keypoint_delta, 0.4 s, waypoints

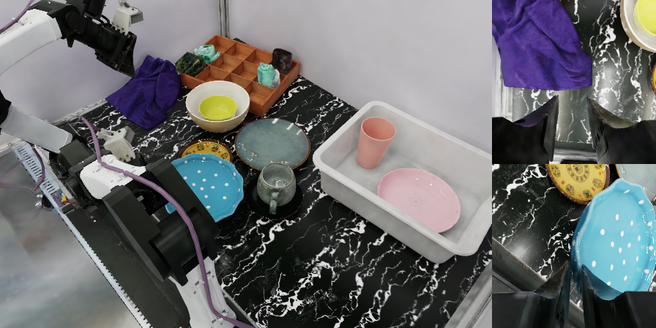R -198 705 534, 39 60 70, 85 -52 -3, 10. L -320 622 877, 43 75 50, 76 0 -65, 30. Camera 823, 0 76 65, 100 0 0

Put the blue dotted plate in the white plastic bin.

R612413498557478483536483478 L500500500497500503503500497
